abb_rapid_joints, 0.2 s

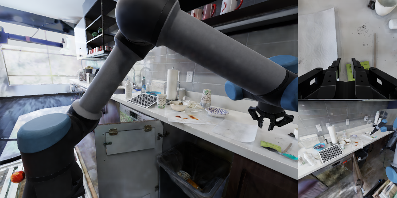R joints -224 -54 80 -138 -68 -38, 722 -375 85, 51 3 -86, 0 -100 -4, 21. Camera 18 -424 294, 63 75 -22, 77 -64 3
MoveAbsJ [-223.6,-53.7,79.7,-137.7,-68.0,-38.4], vmax, fine, tool0;
g_MoveTo 20.9;

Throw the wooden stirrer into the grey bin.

MoveAbsJ [-224.2,-44.9,67.2,-132.3,-75.0,-34.3], vmax, fine, tool0;
g_MoveTo 21.0;
